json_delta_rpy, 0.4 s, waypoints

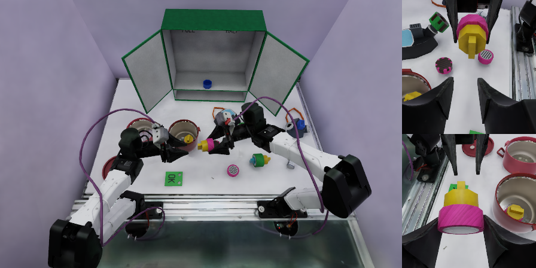R 207 4 201, -18 96 -21, 98 17 -7, 52. L 196 102 202, 20 -98 -7, -98 -20 9, 34. Camera -107 37 850, 49 0 -87, -1 -100 0

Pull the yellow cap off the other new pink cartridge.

{"right": {"position": {"x": -0.3, "y": -0.3, "z": -1.5}, "rotation": {"roll": -0.2, "pitch": 0.2, "yaw": 0.0}, "grip": 0.13}, "left": {"position": {"x": -7.3, "y": -3.9, "z": 5.4}, "rotation": {"roll": -1.1, "pitch": -0.7, "yaw": -1.9}, "grip": 0.43}}
